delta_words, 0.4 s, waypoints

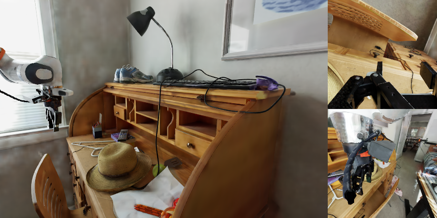R -551 248 781, -8 100 0, -79 -6 61, 56. Camera 451, 0 18 98, 100 0 0

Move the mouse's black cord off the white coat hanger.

R right 13 down 43 away 74 tipright 1 close 9
